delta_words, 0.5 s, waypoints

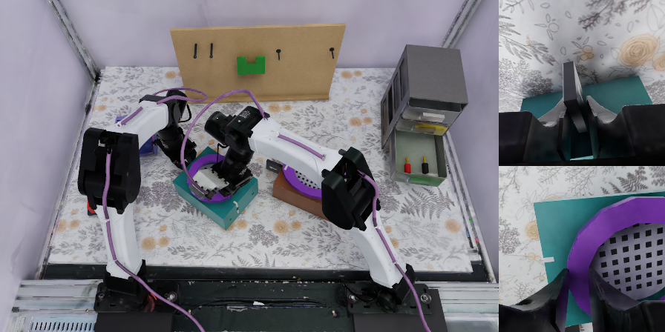R -66 863 424, -37 87 -32, -74 -6 67, 20. L -194 931 533, 2 100 4, 75 -4 65, 16. Camera 972, -1 87 50, 100 2 0

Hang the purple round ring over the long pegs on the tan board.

R right 3 down 3 away 3 tipaway 1 tipright 1 open 20 L left 1 down 1 tipnear 1 ccw 9 close 16
